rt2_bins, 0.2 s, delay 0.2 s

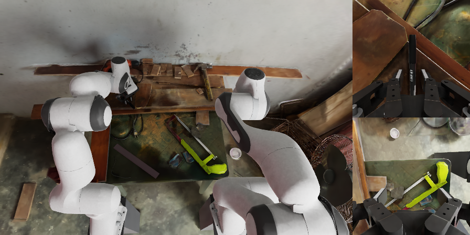R 338 -309 311, 2 1 -100, -100 4 -2, 85. L 618 238 98, -2 4 -100, -65 76 5, 31. Camera -168 -15 1196, 51 -3 -86, -4 -100 2

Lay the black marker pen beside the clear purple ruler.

0 128 128 128 128 128 128 0 128 128 128 128 128 128 255
